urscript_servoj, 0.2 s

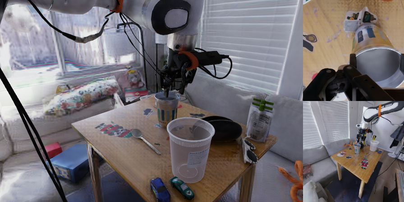R joints 1 14 -9 -89 16 106 -80, 655 -29 146, 8 21 -97, -94 35 0, 59. Camera 133 -449 392, 65 66 -38, 71 -71 -3
servoj([0.0128, 0.2427, -0.1555, -1.5616, 0.2714, 1.8540, -1.3985])
rq_move(86)

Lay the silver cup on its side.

servoj([0.0321, 0.2418, -0.1451, -1.5240, 0.2622, 1.8190, -1.3603])
